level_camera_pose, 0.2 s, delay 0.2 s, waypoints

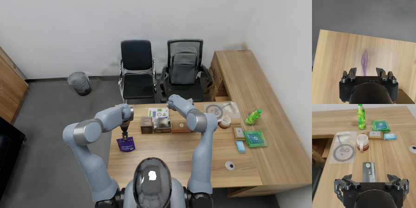R 300 1150 667, 60 80 5, 4 4 -100, 103. L -230 1157 508, -11 99 -12, -19 10 98, 60. Camera 1349, 0 82 57, 100 1 0
R575788417560580505504504400103 L443789377489599488481510598060

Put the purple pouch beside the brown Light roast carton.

R575787417560580505504504400103 L441798376489599488480510598060
